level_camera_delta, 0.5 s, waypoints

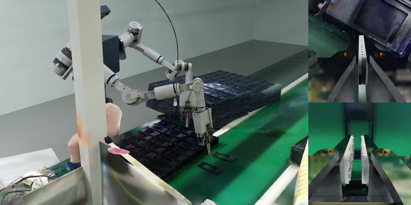R 246 772 1455, 16 98 -15, -64 -1 -76, 8. L 185 796 1819, -4 95 -32, -99 1 16, 0. Camera 849, 0 34 94, 100 0 0

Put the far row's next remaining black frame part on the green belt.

R437494565500500500502 L500500500500500500500
